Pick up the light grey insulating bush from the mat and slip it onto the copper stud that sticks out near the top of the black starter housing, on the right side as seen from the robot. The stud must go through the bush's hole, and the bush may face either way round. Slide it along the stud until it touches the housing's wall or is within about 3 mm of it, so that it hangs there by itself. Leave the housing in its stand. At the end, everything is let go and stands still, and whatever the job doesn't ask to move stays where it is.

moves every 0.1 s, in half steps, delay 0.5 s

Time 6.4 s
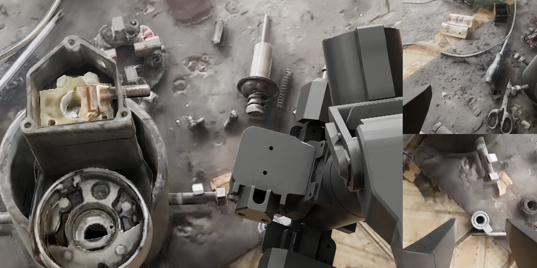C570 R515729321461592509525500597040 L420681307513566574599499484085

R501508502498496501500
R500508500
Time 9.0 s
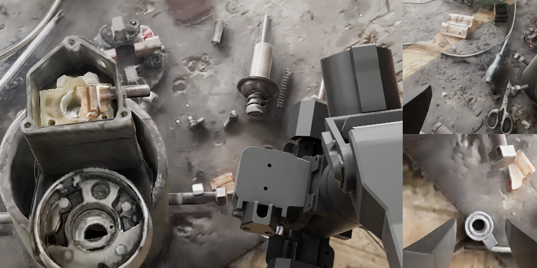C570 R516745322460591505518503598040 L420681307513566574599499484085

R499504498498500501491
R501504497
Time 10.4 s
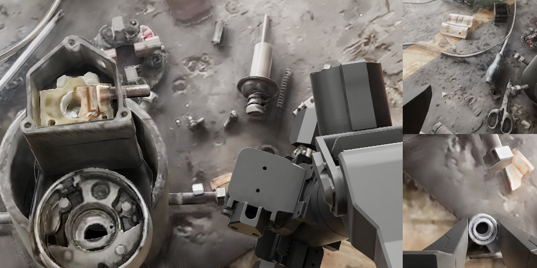C570 R514746322461592511532502595021 L420681307513566574599499484085

R496500498500542500500
R497500499500542500500
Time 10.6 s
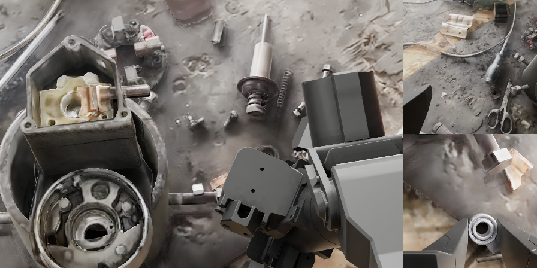C570 R514746322463592515542502591021 L420681307513566574599499484085

R497500499500542500500
R499498498500542500500
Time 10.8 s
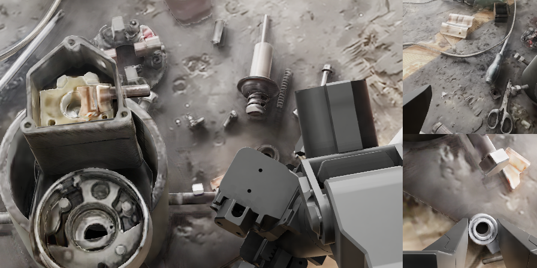C570 R513746321464592517547502588021 L420681307513566574599499484085

R500500500502542499500
R503502501500542500500
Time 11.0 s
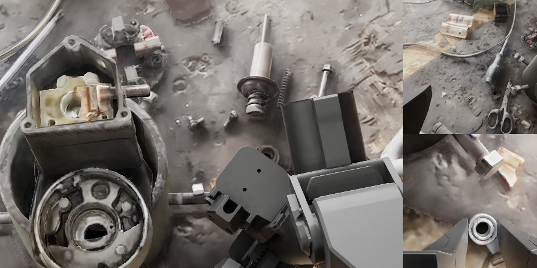C570 R512746321468592523563502578021 L420681307513566574599499484085

R503502501500540500500
R503502501500524500517
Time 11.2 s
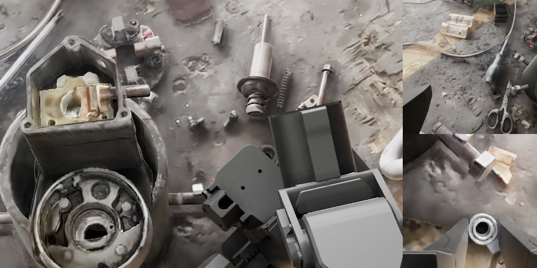C570 R512746321472592527573502568021 L420681307513566574599499484085

R500502500500508500517
R503502501500500500511
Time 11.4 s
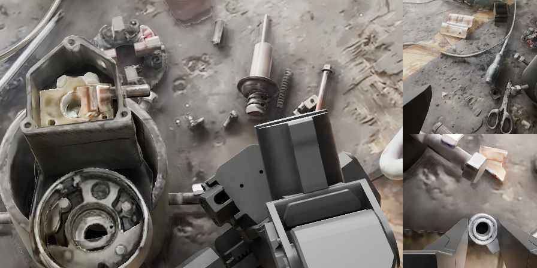C570 R512746321477592531582502557021 L420681307513566574599499484085

R505502501
hold
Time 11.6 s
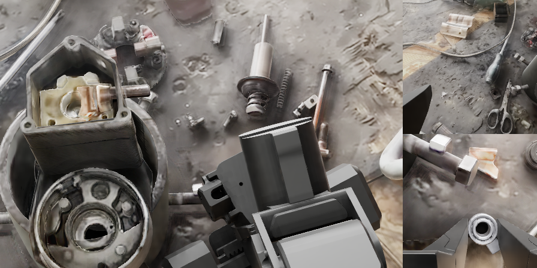C570 R511746321481592534590502544021 L420681307513566574599499484085

hold
hold
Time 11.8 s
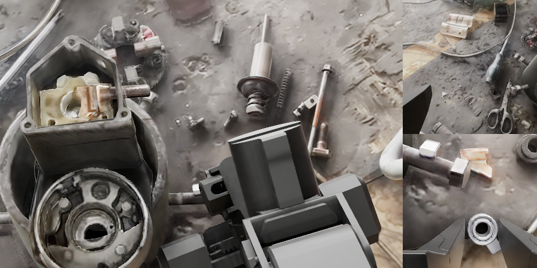C570 R511746321484592535593502538033 L420681307513566574599499484085

R503500501513498506500
R501500502524496514500
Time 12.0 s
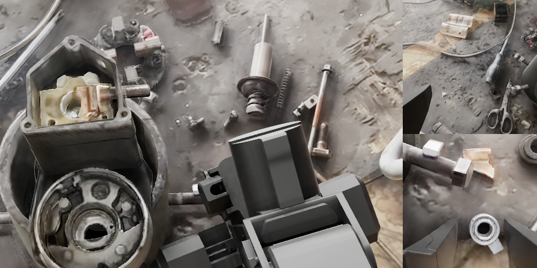C570 R511746321484592535592502538038 L420681307513566574599499484085

R502502503531494517500
R501502502531494514500
R500500500531494514500
R500502500531492514500
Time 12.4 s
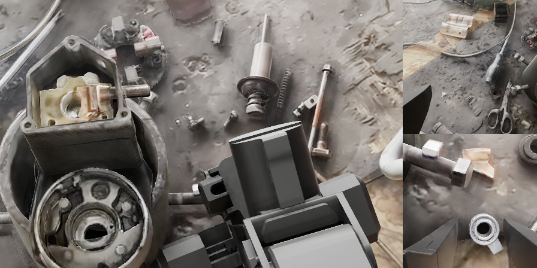C570 R511746321483592536592502538037 L420681307513566574599499484085

R500504500531492514500
R500504500532492512500
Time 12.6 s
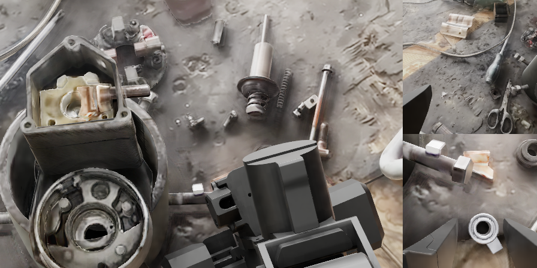C570 R511746321478587544592503540037 L420681307513566574599499484085

R500504500517494506463
R502502499505498501463
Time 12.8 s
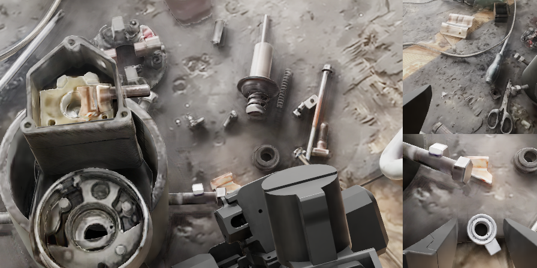C570 R511746321473580554591503542037 L420681307513566574599499484085

R500500500500500500477
R500504496500500500482
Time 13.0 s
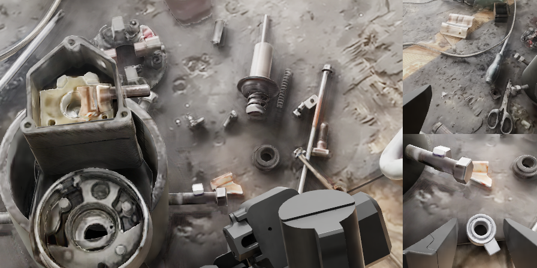C570 R511746322467572561590503545037 L420681307513566574599499484085

R498502497498500501482
R499504498498500501483
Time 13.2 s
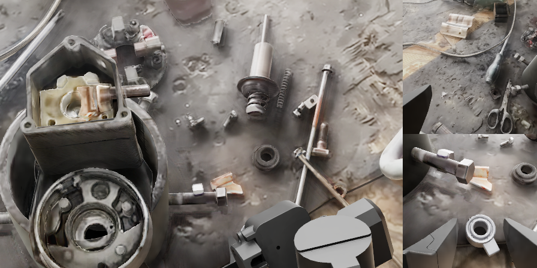C570 R511746322464565567589502546037 L420681307513566574599499484085

hold
R498502497
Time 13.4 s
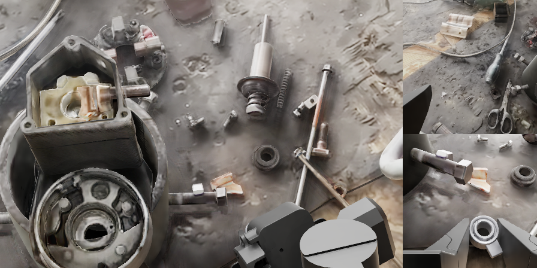C570 R512746322463563568588501547019 L420681307513566574599499484085

hold
hold
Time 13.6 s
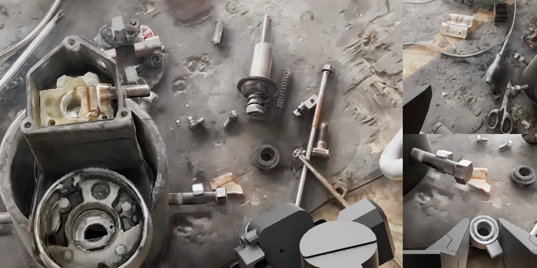C570 R512746322463562569588501547019 L420681307513566574599499484085

R500490500
R500476500
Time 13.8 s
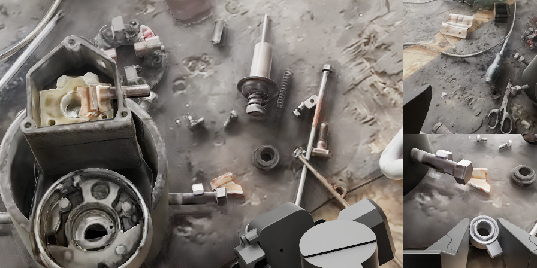C570 R512746322463563568588501547019 L420681307513566574599499484085

R498466501
R500462504
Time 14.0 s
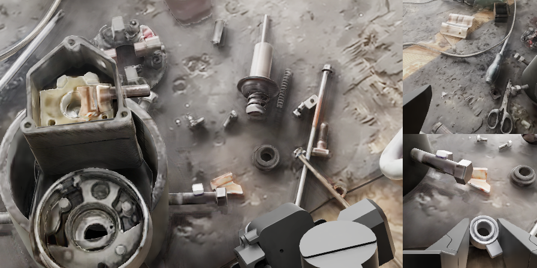C570 R512746322463563569588501547019 L420681307513566574599499484085

R499456507
R499460507
R499462507
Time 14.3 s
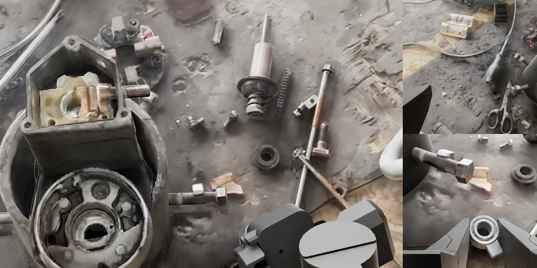C570 R512746321463564567588502547019 L420681307513566574599499484085

R499460505
R499458505504502502490
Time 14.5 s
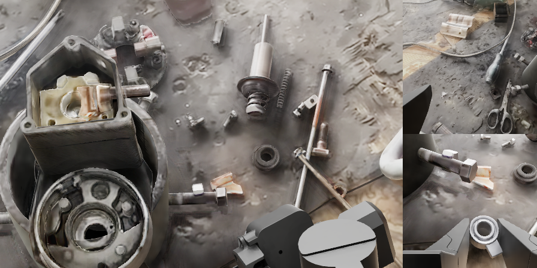C570 R511744321463565566588502547019 L420681307513566574599499484085

R499458505
R499458505503502505490
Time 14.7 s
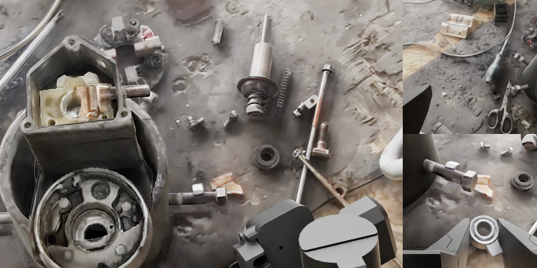C570 R511741321463565567588502548019 L420681307513566574599499484085

R499456507
R497462506
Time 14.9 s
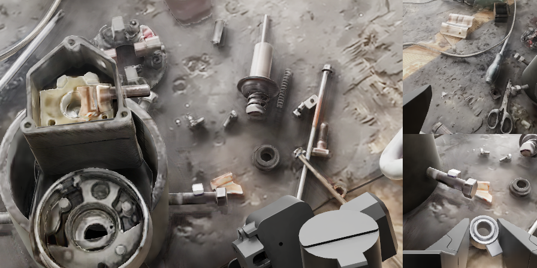C570 R511738321462565566588502548019 L420681307513566574599499484085

R499464505501506511490
R499462505502512520490
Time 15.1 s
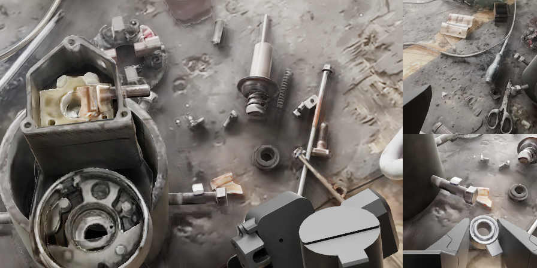C570 R511735321462564567588503547019 L420681307513566574599499484085

R496458505499514523490
R498470504501508513490
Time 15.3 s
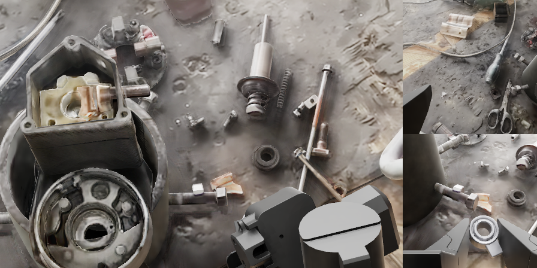C570 R510732321462564567588504547019 L420681307513566574599499484085

R499468505502510515490
R496464505502512520490
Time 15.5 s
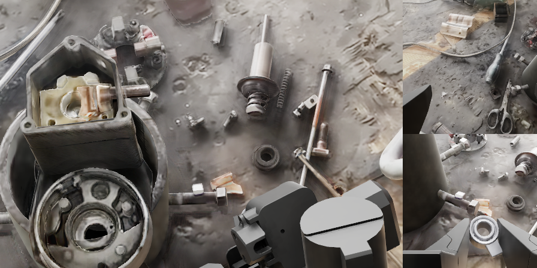C570 R510730321461564567588505546019 L420681307513566574599499484085

R496460505500512525490
R495460503499512526490
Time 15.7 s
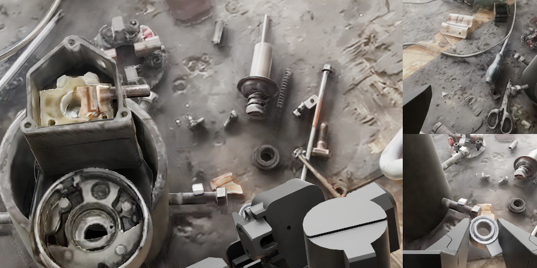C570 R510728321460562568590510543019 L420681307513566574599499484085

R495460503499512526490
R495462503499512523490
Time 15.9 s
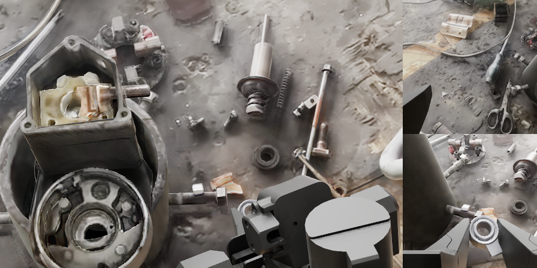C570 R509725321459560569590516539019 L420681307513566574599499484085

R493462504498510524490
R493460504499512526490
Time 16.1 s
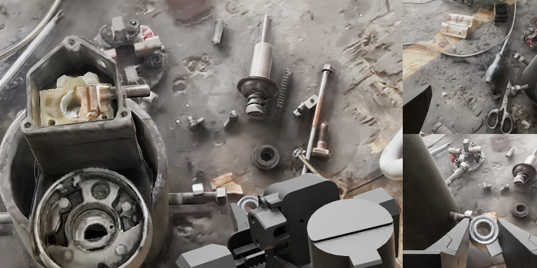C570 R509722321458558570591523535019 L420681307513566574599499484085

R493462504500510525490
R495462503499510526490
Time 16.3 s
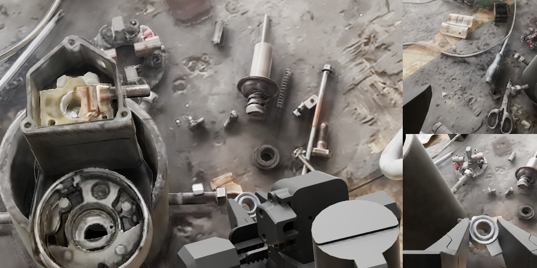C570 R508719321456555571590531531019 L420681307513566574599499484085

R494464501497510527490
R495466503498508524490
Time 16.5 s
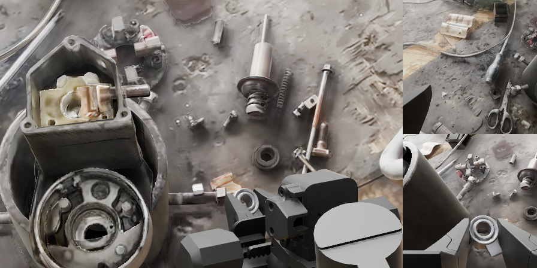C570 R508717321455553572588539527019 L420681307513566574599499484085

R495466503498508524490
R491464500496508530490
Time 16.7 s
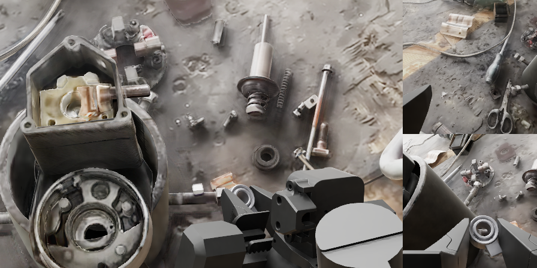C570 R507714322453550573585547522019 L420681307513566574599499484085

R492466502498508524490
R492464502498508524490
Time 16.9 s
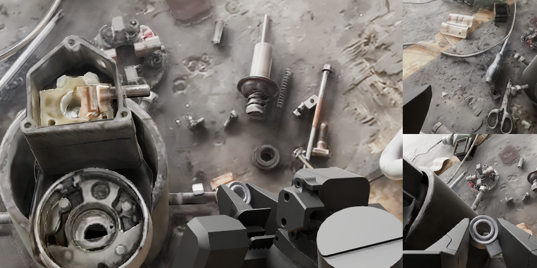C570 R506712322452547574582554519019 L420681307513566574599499484085

R492462502495508528490
R495466503496506525490
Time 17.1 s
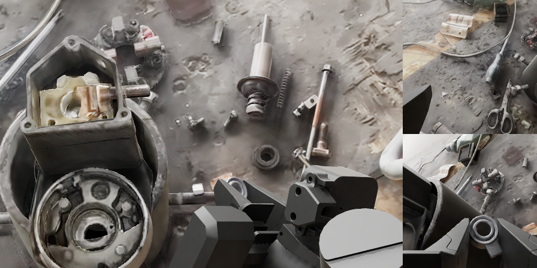C570 R505709322450544575577561515019 L420681307513566574599499484085

R495468503496506525490
R490462503496506530490
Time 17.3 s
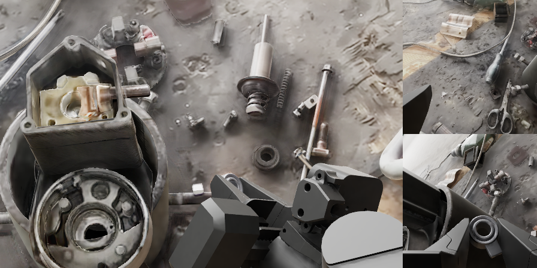C570 R504707322449541575571569511019 L420681307513566574599499484085

R492466502498506524490
R494466501498504524490
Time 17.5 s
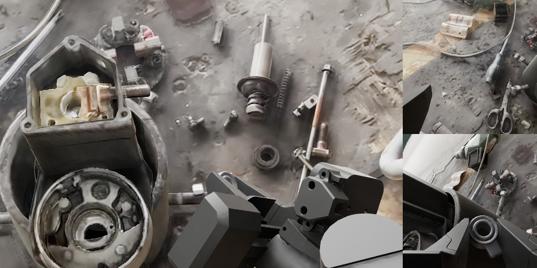C570 R504706322448540575569572510019 L420681307513566574599499484085

R494466501494504529490
R495468503496504525490
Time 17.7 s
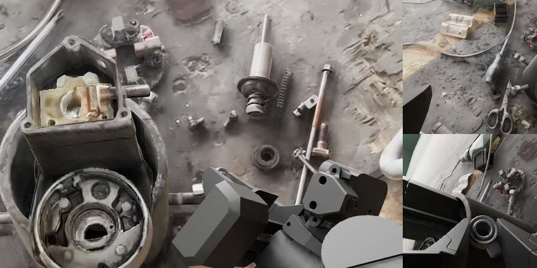C570 R503703322446536576560580504019 L420681307513566574599499484085

R495468503496504525490
R492464502495502531490
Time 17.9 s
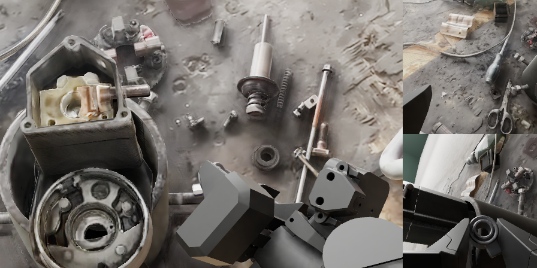C570 R502701322445533576553585501019 L420681307513566574599499484085

R494470501495502524490
R494468501495502524490
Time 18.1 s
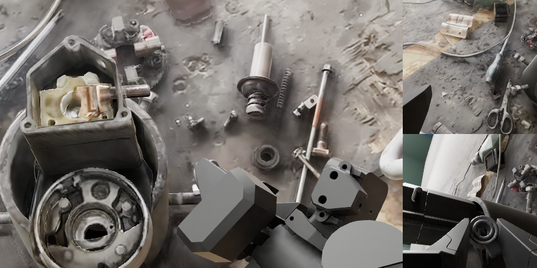C570 R501698322443530576545589498019 L420681307513566574599499484085

R492464502494502529490
R495468503495502524490
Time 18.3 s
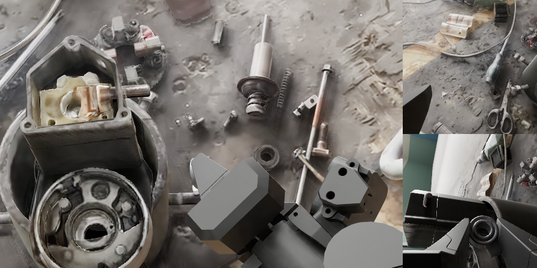C570 R500696322442527577536593495019 L420681307513566574599499484085

R494468501495500524490
R494466501492500530490
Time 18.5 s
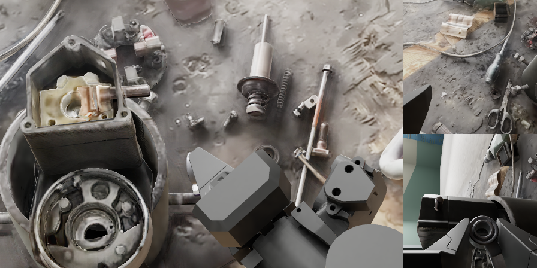C570 R499694322440523576526596491019 L420681307513566574599499484085

R495468503493500525490
R499480503499500510490
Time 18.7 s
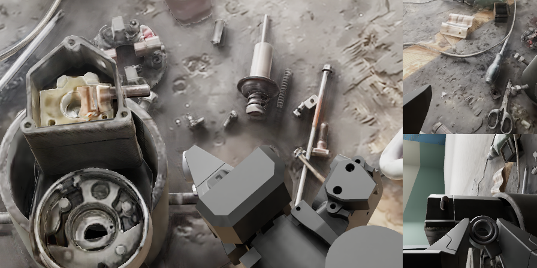C570 R498692322439521576520597489019 L420681307513566574599499484085

R501488502
R503488501
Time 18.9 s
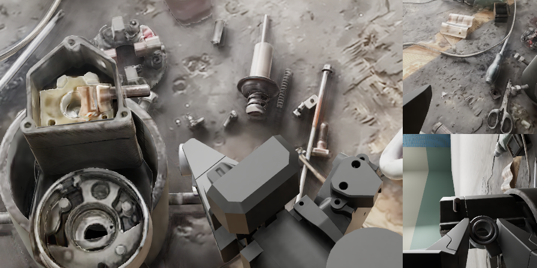C570 R498690322438518576511598486019 L420681307513566574599499484085

R503488501
R500488500
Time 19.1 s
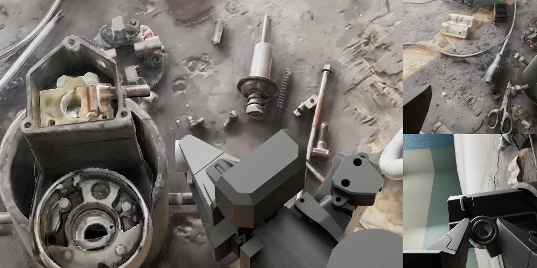C570 R497688322436515576503598483019 L420681307513566574599499484085

R500490500
R503494501
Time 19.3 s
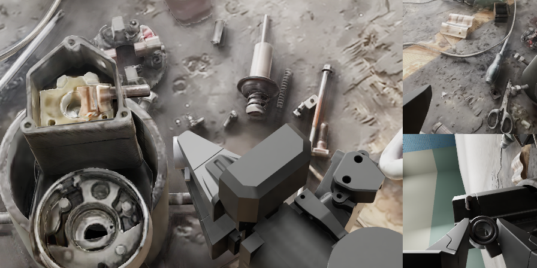C570 R496687323436514575499598481019 L420681307513566574599499484085

R502496499
hold
hold
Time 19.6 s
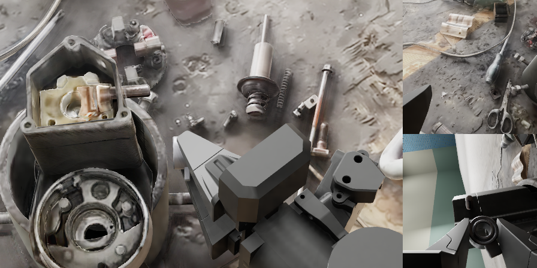C570 R496687323436514575499598481019 L420681307513566574599499484085

hold
hold
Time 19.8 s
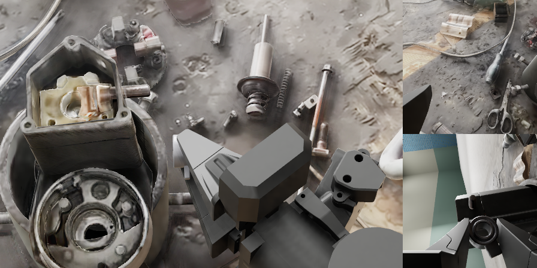C570 R496686323436513575499598482019 L420681307513566574599499484085

R499502510
R499500519
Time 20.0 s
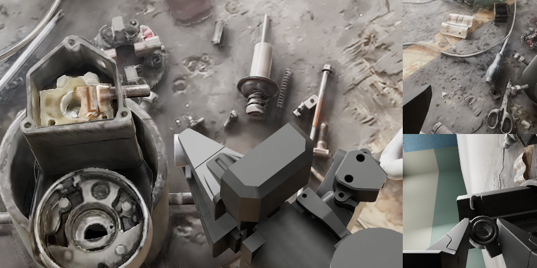C570 R497686323436513575499598482019 L420681307513566574599499484085

R498500522
R500498521
R501500518
R499500514
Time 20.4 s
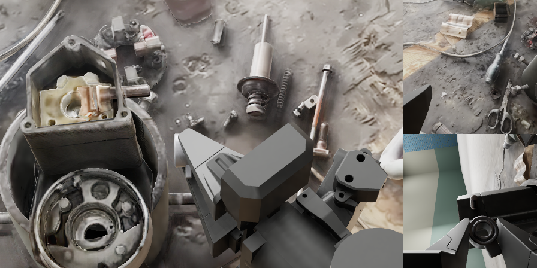C570 R497686323436513575499598482019 L420681307513566574599499484085

R498498513
R498500513
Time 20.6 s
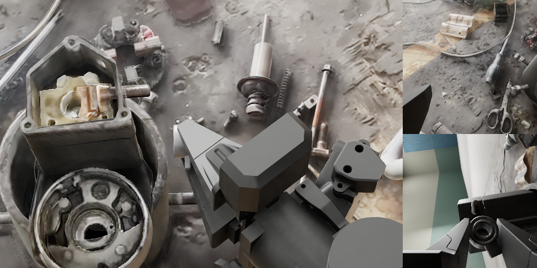C570 R496686324436513576499598482019 L420681307513566574599499484085

R500502512
R499500507
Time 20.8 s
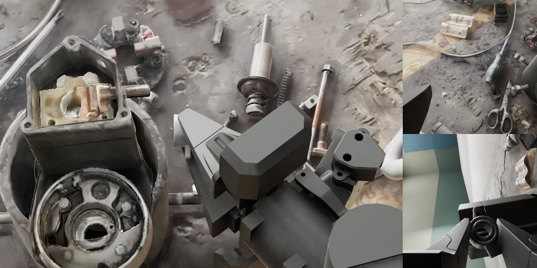C570 R497686327436513576499598482019 L420681307513566574599499484085

R497500506
R495500507500502500490
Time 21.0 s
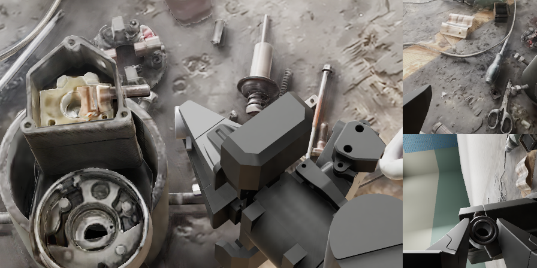C570 R497686328436513576499598482019 L420681307513566574599499484085

R495498507
R495500507
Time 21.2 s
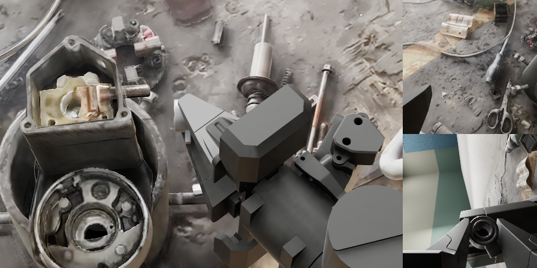C570 R497686330436513576499598482019 L420681307513566574599499484085

R495502507
R496502509
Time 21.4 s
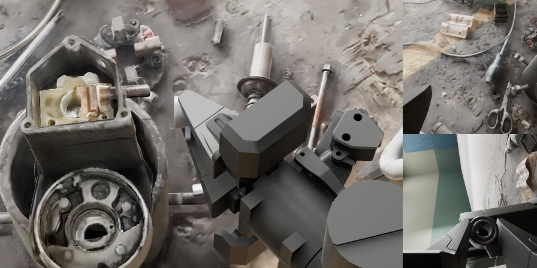C570 R497686330436513576499598482019 L420681307513566574599499484085

R496498509
R495500507
